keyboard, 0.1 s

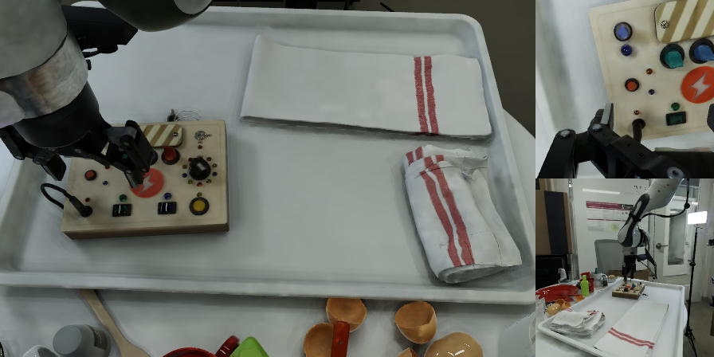R -188 471 243, 2 100 -4, 99 -3 -12, 88. Camera 534, 2 89 46, 100 -2 0

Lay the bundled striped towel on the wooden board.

> d13 r7 s1 q1
